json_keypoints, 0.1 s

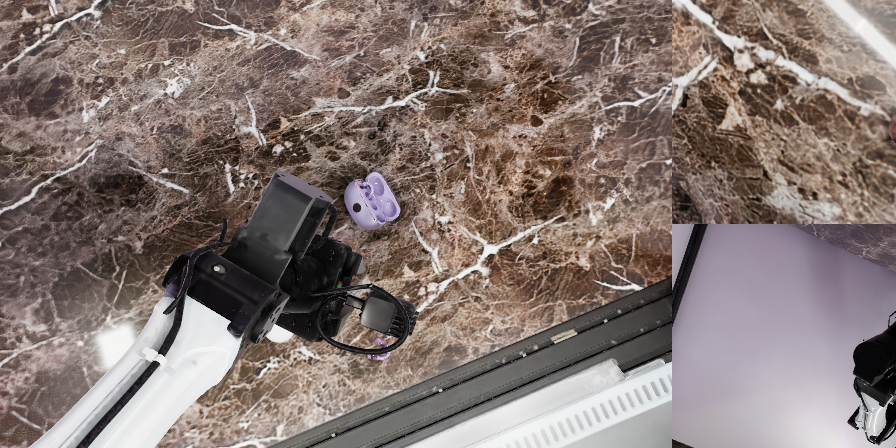R 391 -247 247, 10 97 -22, -91 0 -41, 22. L 175 54 54, -16 -50 -85, -74 63 -23, 45. Camera 124 88 753, 17 -7 -98, -38 -93 0
{"right": {"points": [379.7, -363.6, 273.3, 410.6, -247.1, 255.1, 372.3, -247.2, 238.0]}, "left": {"points": [194.1, 113.8, 156.8, 151.3, 74.8, 46.8, 199.3, 33.6, 61.9]}}

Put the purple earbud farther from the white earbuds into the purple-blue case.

{"right": {"points": [380.4, -365.6, 276.4, 410.4, -248.6, 260.0, 369.8, -248.0, 246.0]}, "left": {"points": [169.8, 105.9, 177.5, 136.7, 89.2, 58.9, 173.0, 38.1, 73.4]}}
